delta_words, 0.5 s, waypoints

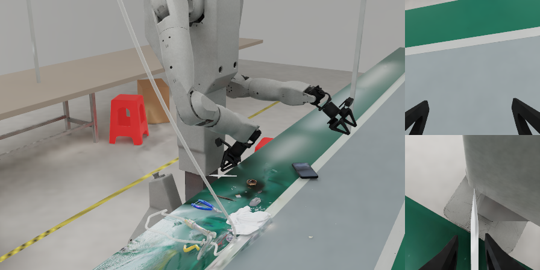R 93 835 1859, -58 81 3, 5 1 100, 28. L 653 650 1866, 70 60 -40, -58 15 -80, 89. Base. Camera 879, 0 34 94, 100 0 0

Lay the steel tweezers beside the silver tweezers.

R left 3 down 4 away 4 cw 1 open 1 B500500500
